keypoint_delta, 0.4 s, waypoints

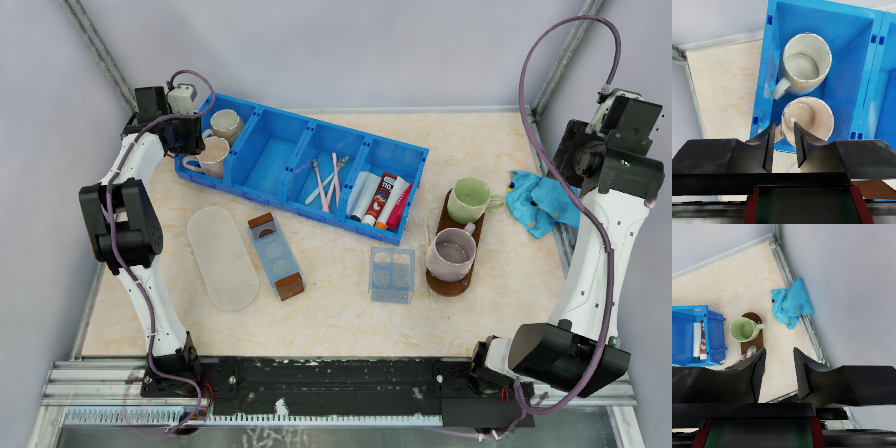R 408 649 467, 27 68 68, 92 1 -38, 45. L -378 855 716, 13 70 71, 99 -1 -17, 29. Camera 964, -2 87 49, 100 3 0

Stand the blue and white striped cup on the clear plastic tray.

R500500500495500502504500498 L500518509491496507500494504
